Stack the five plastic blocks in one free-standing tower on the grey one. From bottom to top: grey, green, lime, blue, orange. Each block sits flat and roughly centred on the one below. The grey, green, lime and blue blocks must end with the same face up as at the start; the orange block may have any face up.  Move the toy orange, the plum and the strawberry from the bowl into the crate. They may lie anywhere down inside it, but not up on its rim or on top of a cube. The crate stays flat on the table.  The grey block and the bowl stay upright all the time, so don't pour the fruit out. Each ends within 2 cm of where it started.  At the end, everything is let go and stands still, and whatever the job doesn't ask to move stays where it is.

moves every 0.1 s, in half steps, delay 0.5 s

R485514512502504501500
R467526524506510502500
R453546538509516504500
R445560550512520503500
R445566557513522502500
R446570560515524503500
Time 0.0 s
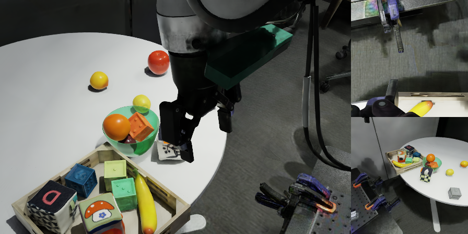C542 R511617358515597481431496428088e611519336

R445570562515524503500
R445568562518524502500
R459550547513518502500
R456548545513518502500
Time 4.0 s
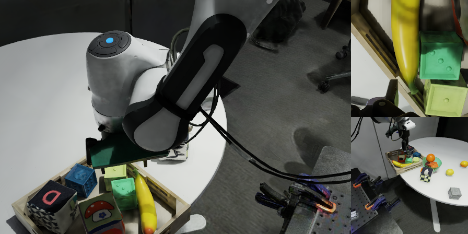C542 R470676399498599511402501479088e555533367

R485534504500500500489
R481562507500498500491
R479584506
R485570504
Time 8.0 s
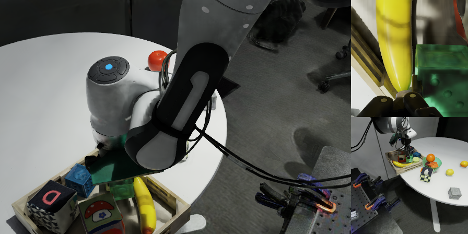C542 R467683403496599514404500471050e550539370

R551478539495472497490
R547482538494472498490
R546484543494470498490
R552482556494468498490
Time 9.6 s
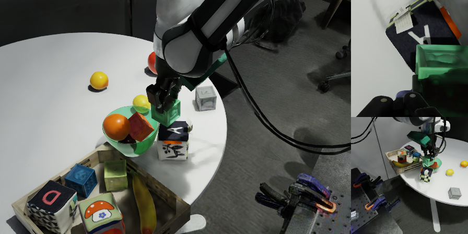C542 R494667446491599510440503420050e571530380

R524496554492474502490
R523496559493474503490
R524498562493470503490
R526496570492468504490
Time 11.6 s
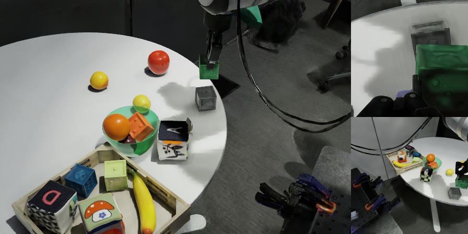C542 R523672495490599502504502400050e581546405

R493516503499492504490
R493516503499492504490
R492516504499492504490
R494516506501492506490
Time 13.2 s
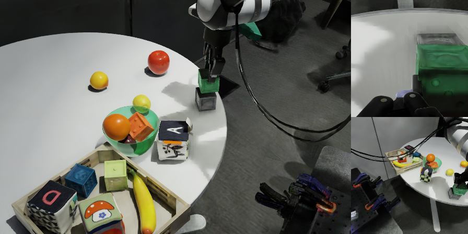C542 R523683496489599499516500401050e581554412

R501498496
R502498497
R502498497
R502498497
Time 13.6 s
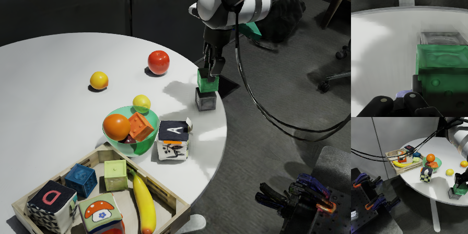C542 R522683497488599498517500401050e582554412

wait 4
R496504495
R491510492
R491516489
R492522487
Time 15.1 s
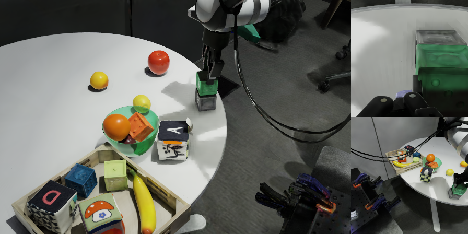C542 R522685495488599496517499401050e582555413

R500504500503502499534
R502500501503502499534
R503498499501502498526
R503498499501502498517
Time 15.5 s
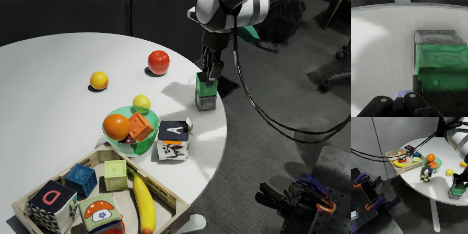C542 R521686495488599497517499402050e581555413

R503498499501502498507
R503496499
R503496499
R503496499
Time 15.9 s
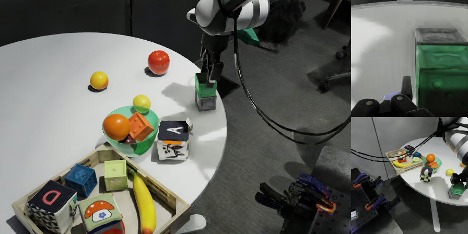C542 R521686495487599498517500401077e581555413

R503496499
R503496499
R503496499
hold
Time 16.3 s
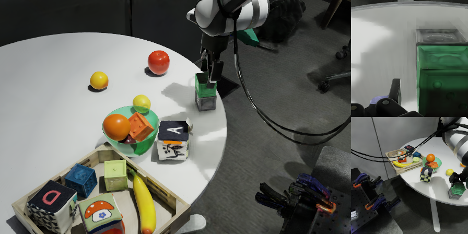C542 R521687495488599498516500401084e581555412

R507482493
R512466486
R502444475
R491428463499500497500
R470438444498500496493
R451452426496500495493
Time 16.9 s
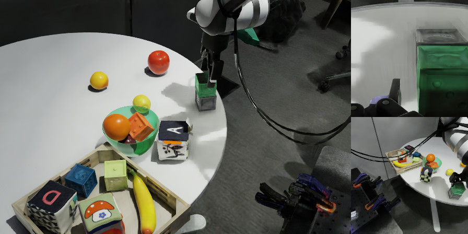C542 R521686495488599499516501401084e581554411

R438468416496500492494
R435482413496500492500
R437490417497500493500
R443494423497500493500
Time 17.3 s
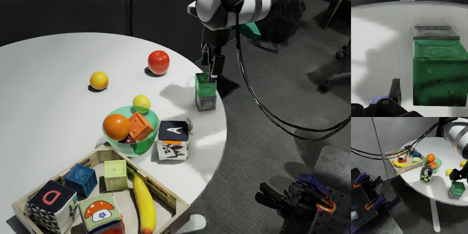C542 R520678492489599501516502401082e580549408

R447496428500500493500
R446496430500500493500
R446496430501500491500
R462498453502500494500
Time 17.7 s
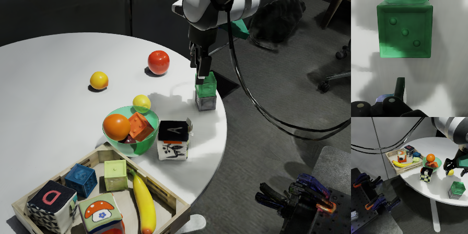C542 R509674480491600500515501401076e576544402

R462498453502500494500
R461498450502500494500
R452498442503500492500
R462498456502498494500
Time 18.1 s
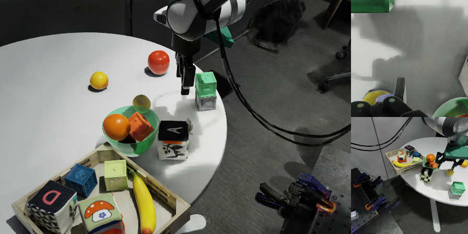C542 R500674468494600499515500401076e572542398

R458496451503498492500
R457496450501500491500
R452496442501500491500
R463498454500500493500
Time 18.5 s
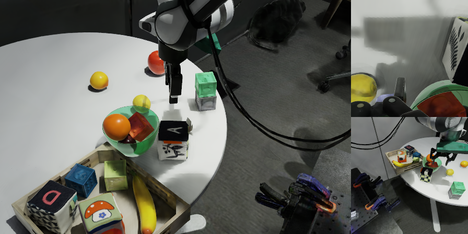C542 R493674460496600499514500401076e569541395

R461496455501500491500
R457498452501500491500
R450496445501500491500
R457496460501498491500
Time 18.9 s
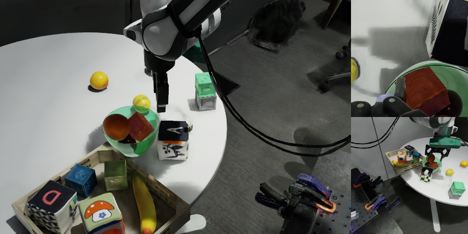C542 R485674451498600500514500401076e565541392

R453496459501498491500
R448498458501500491500
R438500452501500491500
R450504464500500493500
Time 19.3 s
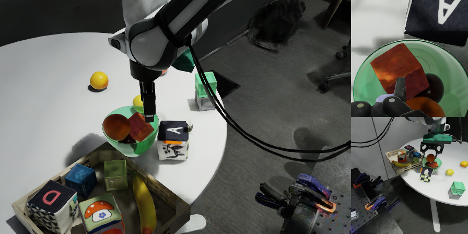C542 R479674442500600500513500401076e561540389

R443512462500500493500
R441522463500500493500
R432530455501500491500
R443530467500500493500
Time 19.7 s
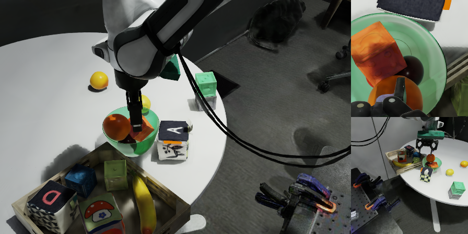C542 R472672433503600501513500401076e558541386

R446548469501500491500
R455562474501500488500
R460572478501500488500
R462566482499500490500
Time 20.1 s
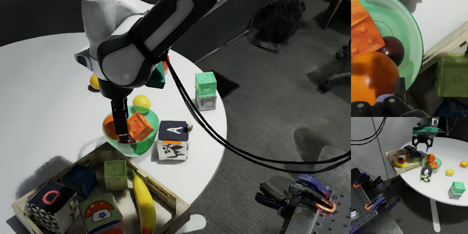C542 R465672425505600501513501401076e554542383

R474564492500500493500
R483556503500500493500
R491550511
R491546513
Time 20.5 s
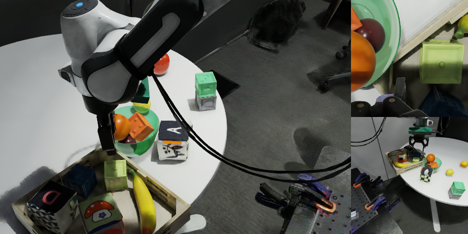C542 R460678417508600502512501401076e549546382

R489540512
R488538511
R484536509
R486536507
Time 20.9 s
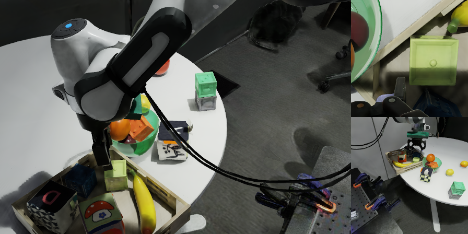C542 R459685415511599502512500401076e545550383

R486536507
R483532508
R483526508
R483522508
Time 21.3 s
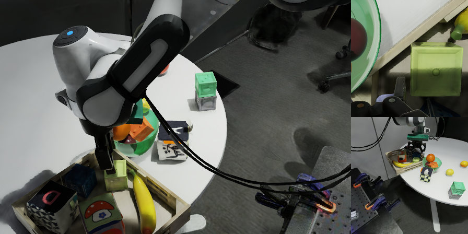C542 R460688415512599501512500401076e543552383

R482518509
R482518509
R482518509
R486518507
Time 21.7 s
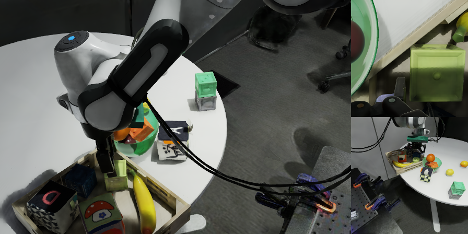C542 R460691415513599501512500401076e543553384

R489514505
R494508501
hold
R499496497
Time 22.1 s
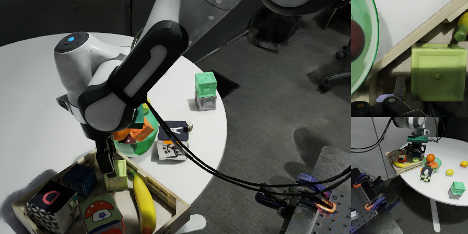C542 R459691416512599502512500401076e542554384

R501494498
R502494497
R505494496
R505496496
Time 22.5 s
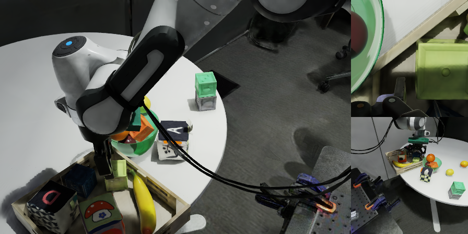C542 R458694417512599502512500401076e541557385

R505496496
R506496499
R506496499
R507496500
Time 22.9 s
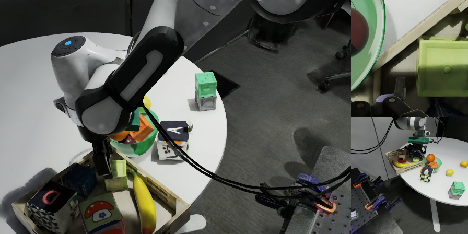C542 R457693416512599502512500401076e541557385

R506496499
R506496499
R506496499
R506496499
R504496501
R503498499
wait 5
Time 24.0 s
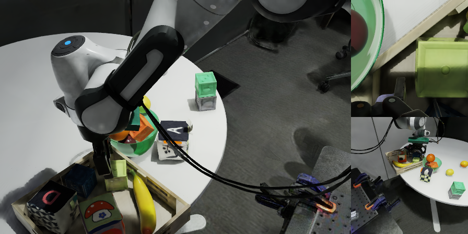C542 R458693416512599502512500401076e541556385

hold
R497512501
R495524504
R499534502
R503544502
R501540503
R496534507
R492524509
R489518509
R489516509
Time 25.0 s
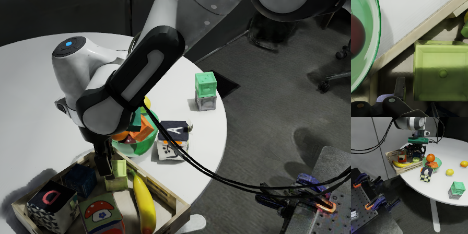C542 R459694415513599501512500401076e541557385

R489516509
R490516508503500502460
R492514504502500501460
R493508503502500501460
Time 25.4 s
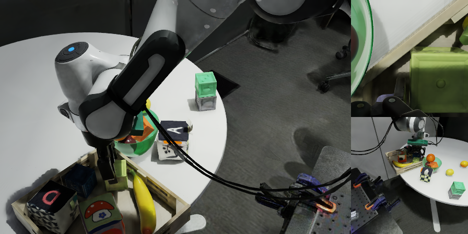C542 R460696415514599501512499401076e541558386

R492504502500500500460
R492500502500500500460
R494500501500500500460
R497500501500500500460
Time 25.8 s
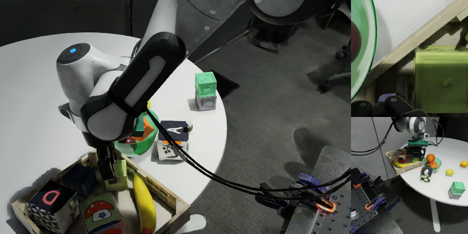C542 R460698416512599501512500401063e541558386

R497500501500500500460
R500500500500500500460
R500500500
hold
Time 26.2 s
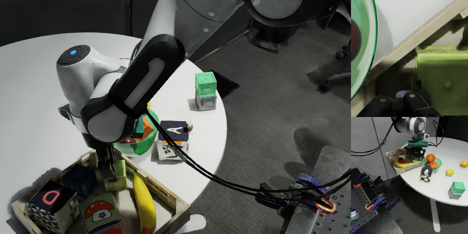C542 R459698416512599502512500401050e540559386

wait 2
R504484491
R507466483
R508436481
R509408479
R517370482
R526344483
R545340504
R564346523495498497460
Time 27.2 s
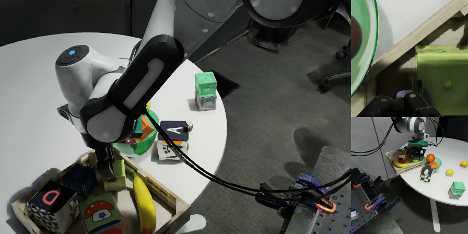C542 R458697416511599502513501401050e541557385

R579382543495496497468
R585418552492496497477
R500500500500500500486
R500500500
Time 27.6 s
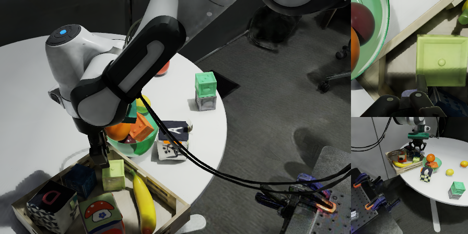C542 R456680417511599504512503401032e545550382

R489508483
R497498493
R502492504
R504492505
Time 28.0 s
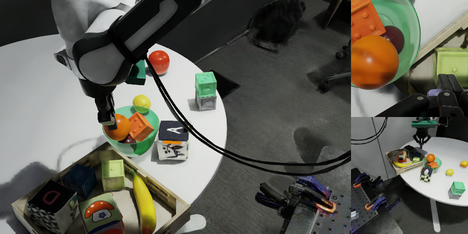C542 R462666427511599505511504401000e551543381

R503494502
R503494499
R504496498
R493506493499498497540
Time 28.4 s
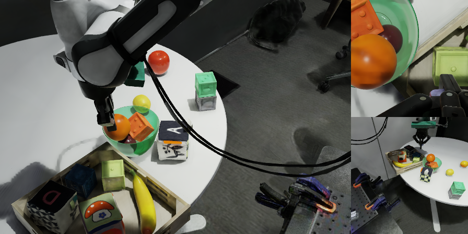C542 R461668425512599505511504401000e550544381

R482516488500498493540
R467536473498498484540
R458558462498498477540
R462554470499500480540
